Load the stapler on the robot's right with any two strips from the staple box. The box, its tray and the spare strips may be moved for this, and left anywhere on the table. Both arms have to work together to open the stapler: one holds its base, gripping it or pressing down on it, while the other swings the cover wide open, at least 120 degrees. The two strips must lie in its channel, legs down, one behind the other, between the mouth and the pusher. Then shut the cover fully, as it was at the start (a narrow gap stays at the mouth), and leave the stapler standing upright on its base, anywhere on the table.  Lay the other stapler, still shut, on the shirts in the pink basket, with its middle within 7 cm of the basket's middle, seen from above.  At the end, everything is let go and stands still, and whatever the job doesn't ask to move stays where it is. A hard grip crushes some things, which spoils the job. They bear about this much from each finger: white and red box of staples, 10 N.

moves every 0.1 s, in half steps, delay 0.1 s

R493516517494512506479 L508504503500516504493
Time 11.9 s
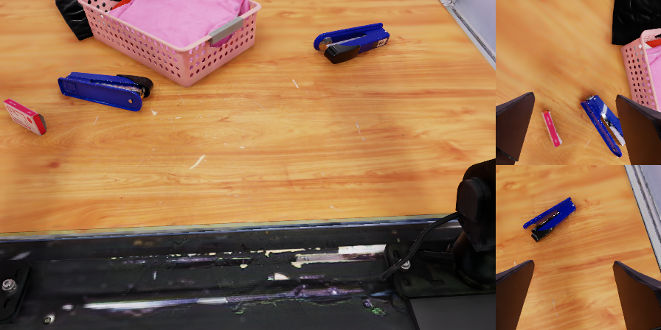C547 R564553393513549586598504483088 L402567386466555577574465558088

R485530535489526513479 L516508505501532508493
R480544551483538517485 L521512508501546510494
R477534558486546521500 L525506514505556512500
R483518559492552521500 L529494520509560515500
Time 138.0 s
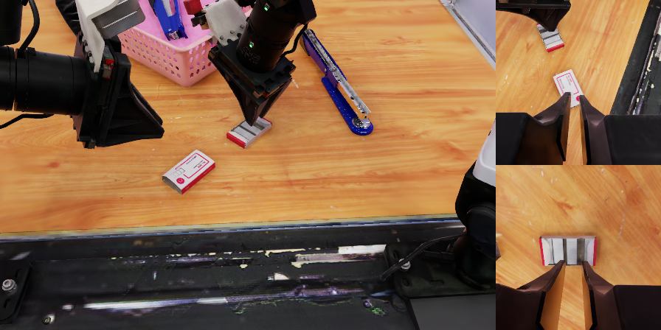C547 R501602371469592526565500576019 L474579341580544540545499411008

R498534494
R501538490
R503542488
R503544488
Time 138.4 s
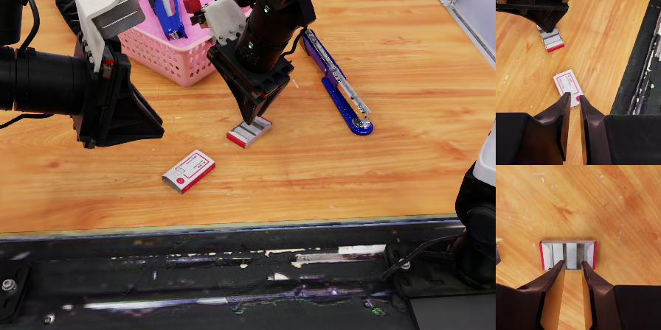C547 R500603372468591527565500576019 L474579341580544540545499411008

R503542488
R503540488496498496500
R503538488494498496500
R505536488494498496500
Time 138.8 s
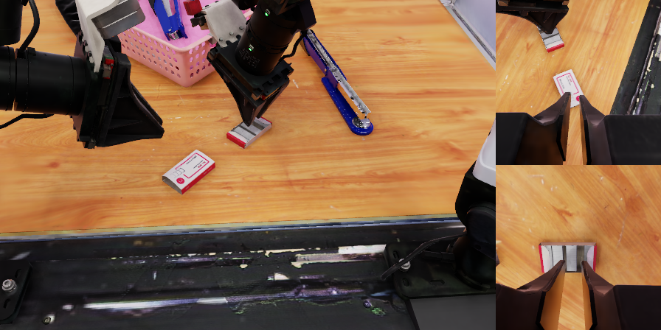C547 R499603372467590528565500576019 L474579341580544540545499411008

R505538486494498496500
R505536486494498496500
R505532486494498496500
R501520490
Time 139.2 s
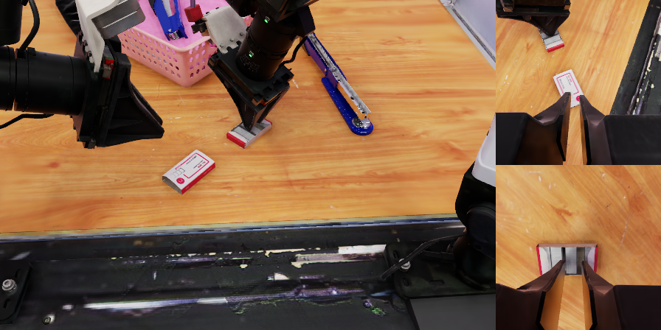C547 R500607371468591527565500576019 L474579341580544540545499411008

R498510494
R498510494
R500510494
R500510496
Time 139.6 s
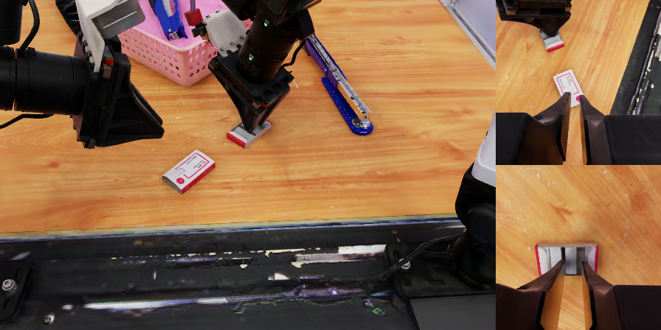C547 R500607371469591527565500576019 L474579341580544540545499411008

R500510496
R500510494
R500510494
R500510496
R500510494
R500510496
R502510494
R502498494
R502486494
R502476494
R502464494
R502464494
R502466494
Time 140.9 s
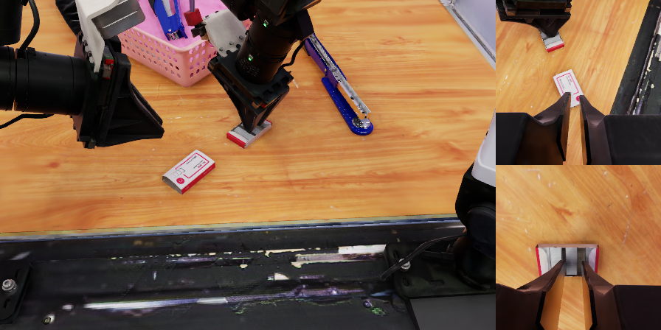C547 R500606371469591527565500576019 L474579341580544540545499411008

R500466498
R498466500
R498466502
R496466502
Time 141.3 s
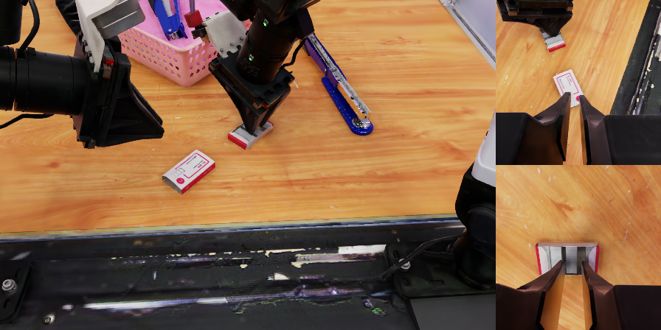C547 R501606370470592525565500576019 L474579341580544540545499411008

R496468504
R494472504
R496478504
R496488504
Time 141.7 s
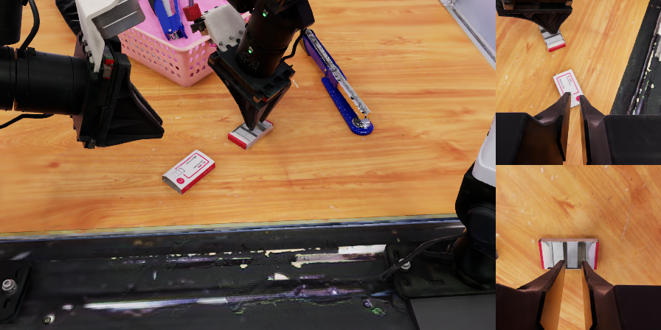C547 R501603370470592525565500576019 L474579341580544540545499411008

R498496502
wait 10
R500512502
R500518502
R500524502
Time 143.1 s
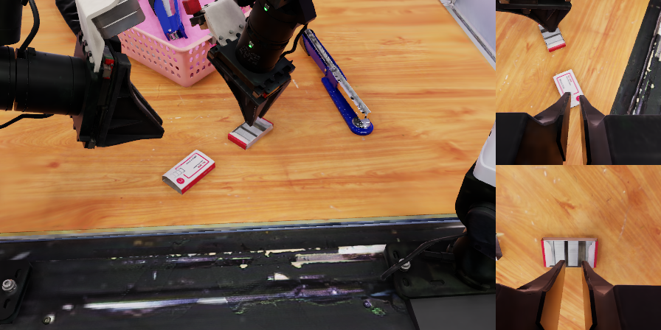C547 R500602371469591526564500576019 L474579341580544540545499411008

R502530498
R506538494
R509538493496500496500
R509542493496500496500
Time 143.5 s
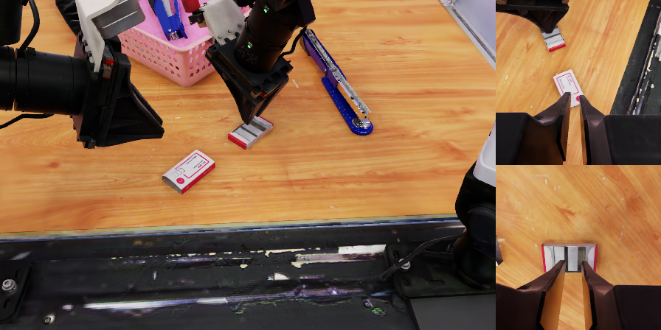C547 R499602371467590528564500576019 L474579341580544540545499411008

R509542493496500496500
R509538493496500496500
R509532493494500494500
R508528495494500494500
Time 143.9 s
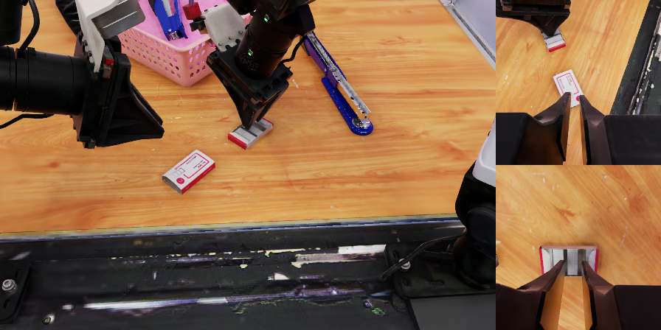C547 R499605371467590528564500576019 L474579341580544540545499411008

R508526495494500494500
R506524494496500496500
R506520494
R506518494
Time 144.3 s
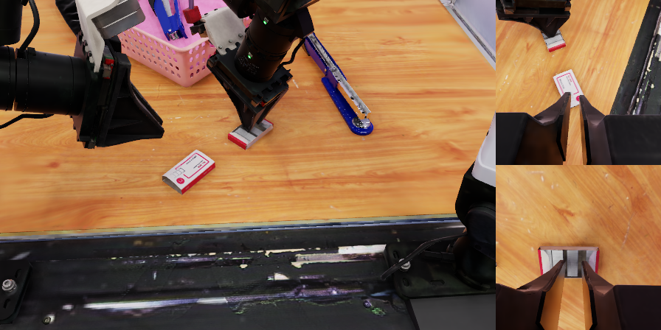C547 R500606371468591527564500576019 L474579341580544540545499411008

R506514494
R506512494
R506512494
R506512494
R506510494
R506510494
R506510494
R506510494
R506510494
R506510494
R506510494
R506500494
R506488494
R506476494
R506466494
R506466494
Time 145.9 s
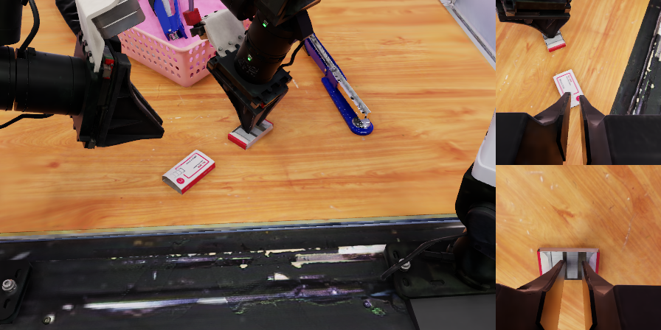C547 R500606371468591527564500576019 L474579341580544540545499411008

R506468496
R502468498
R500468502
R498466502
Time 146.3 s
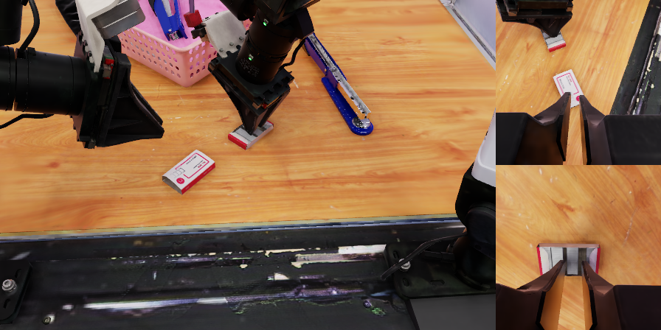C547 R501606370470592525564500576019 L474579341580544540545499411008

R498466502
R496468504
R493472508
R493482508
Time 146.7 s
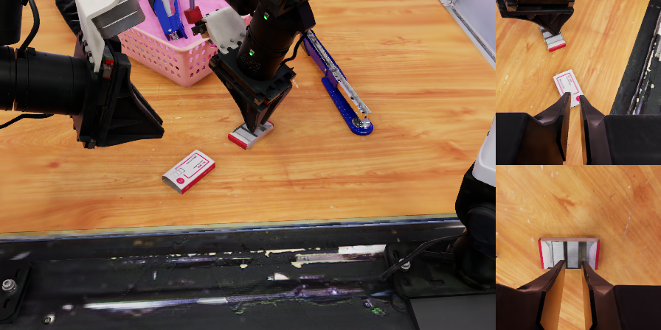C547 R501604370470592525564500576019 L474579341580544540545499411008

R496494504
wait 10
R498512502
R500520500
R500524500
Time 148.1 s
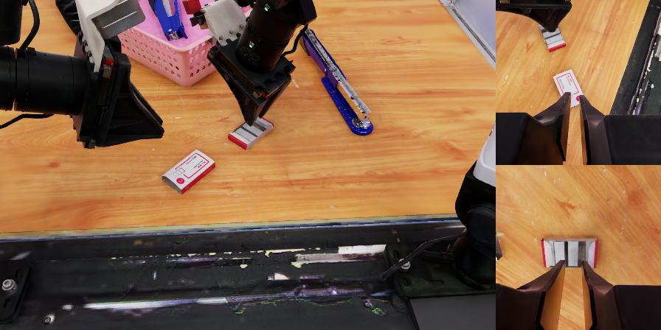C547 R500602371469591526564500576019 L474579341580544540545499411008

R502530498
R506538494
R509540491494500496500
R511540491494500494500
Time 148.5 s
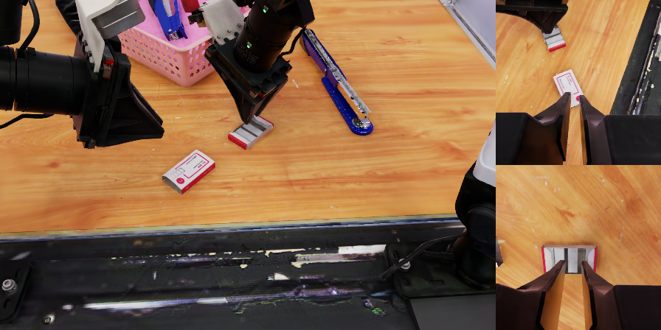C547 R499603372467590528564500576019 L474579341580544540545499411008

R511538491496500496500
R511534491
R511530491
R509526491
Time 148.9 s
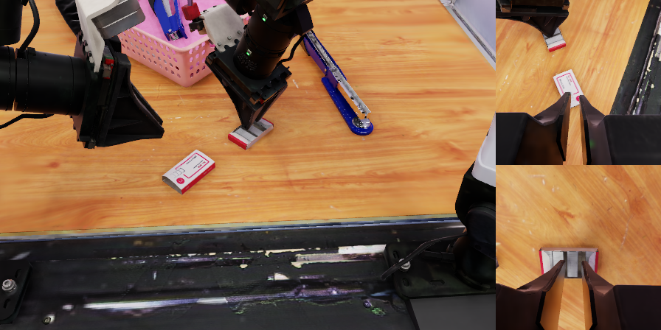C547 R499605372467590527564500576019 L474579341580544540545499411008

R509524491496500496500
R511524491494500496500
R511524489494500494500
R511522489494500496500
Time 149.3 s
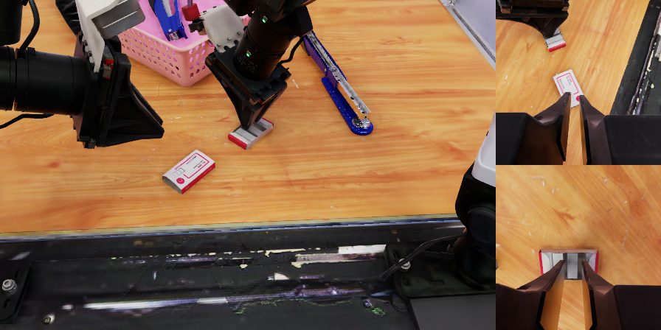C547 R499606372468591527564500576019 L474579341580544540545499411008

R509514493
R509512493
R509510493
R509510493
R509510493
R509510493
R509510493
R509510493
R509510493
R509510493
R509510493
R509500493
R509488493
R509476493
R509466493
R509466493
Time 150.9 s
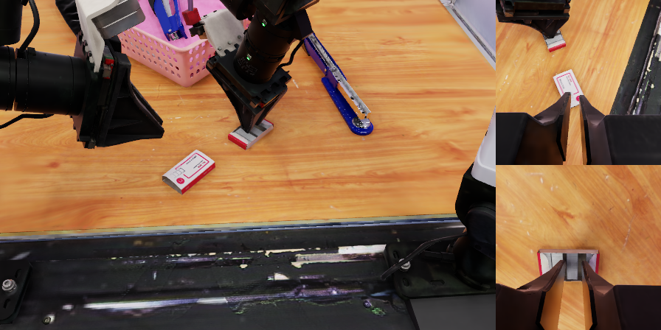C547 R499606371468591527564500576019 L474579341580544540545499411008

R506468494
R502468498
R500468502
R498468502
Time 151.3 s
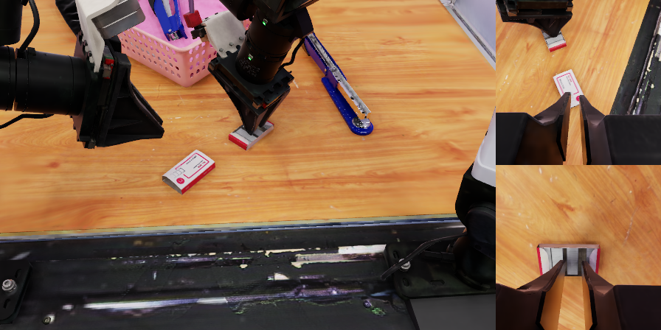C547 R501606370470592525564500576019 L474579341580544540545499411008

R498466504
R496468506
R493472508504500504500
R494484506
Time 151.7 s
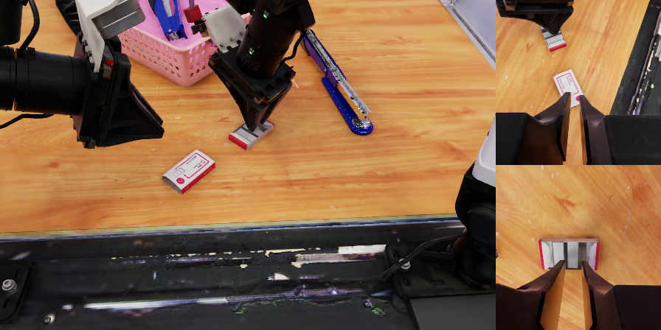C547 R501603370470592525564500576019 L474579341580544540545499411008

hold
R500506500
R500506500
R500506502
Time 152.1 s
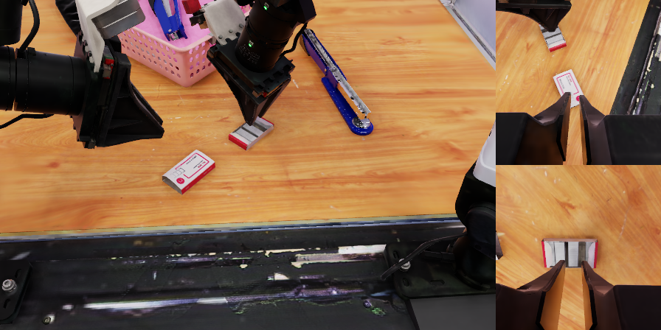C547 R500602370469592525564501577019 L474579341580544540545499411008

R500506502
R500504502
R500504502
R500504502
R500504502
R500504502
R500514500
R500522500
R500526500
R502532498
R506534494
R507532492
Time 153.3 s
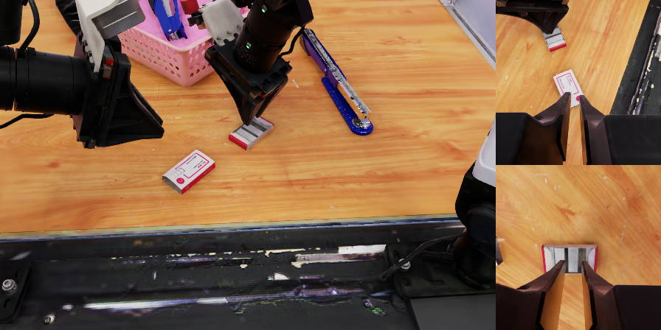C547 R499603371468591526564500577019 L474579341580544540545499411008

R509532493
R507532492
R509528493
R509526491
